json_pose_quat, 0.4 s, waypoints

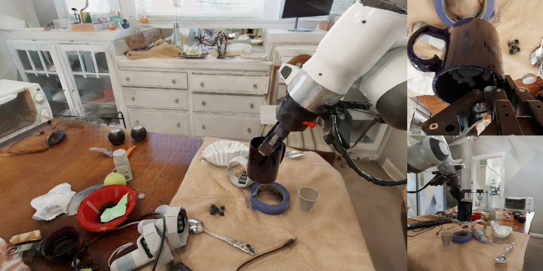R 500 83 191, 43 0 -90, 2 100 1, 9. Camera 384 532 507, 45 -73 -51, -85 -52 -1
{"arm": {"position": [0.500, 0.083, 0.191], "rotation": [0.219, 0.011, 0.976, 0.001], "gripper": 0.009}}

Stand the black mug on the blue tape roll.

{"arm": {"position": [0.481, 0.077, 0.163], "rotation": [0.234, 0.037, 0.972, -0.007], "gripper": 0.000}}
